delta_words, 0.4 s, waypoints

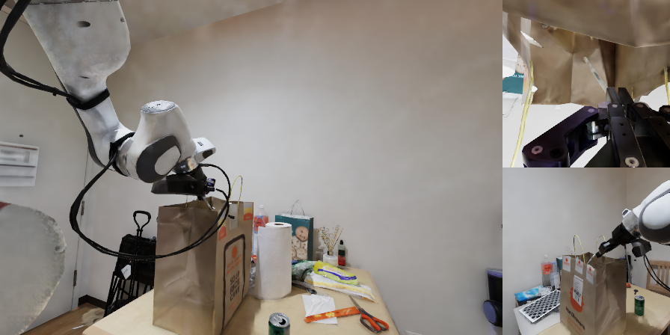R -167 53 688, 11 60 79, -99 1 13, 7. Camera 462, 0 -7 100, 100 -4 0

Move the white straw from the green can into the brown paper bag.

R right 7 down 5 near 2 tipaway 1 tipright 2 open 30
